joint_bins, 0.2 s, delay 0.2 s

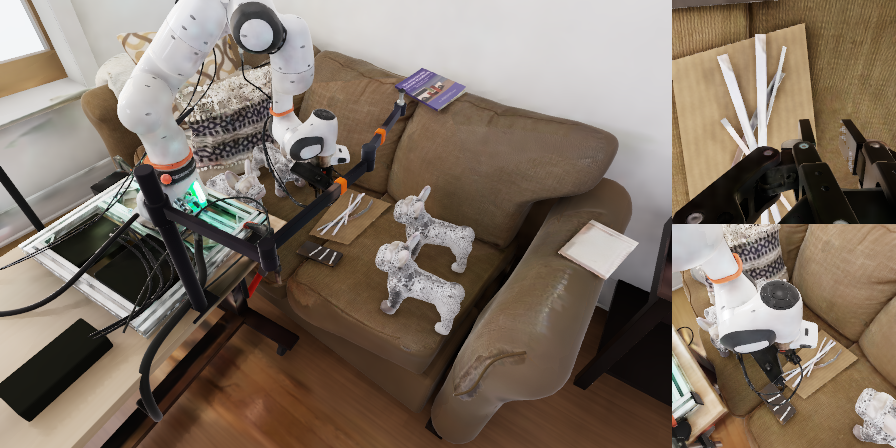R joints -50 43 8 -136 -19 177 -23, 364 -253 168, 1 8 -100, 3 100 8, 25. Camera -531 -898 1138, 59 38 -71, 55 -84 0

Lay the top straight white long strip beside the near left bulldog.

127 128 128 128 122 128 133 69
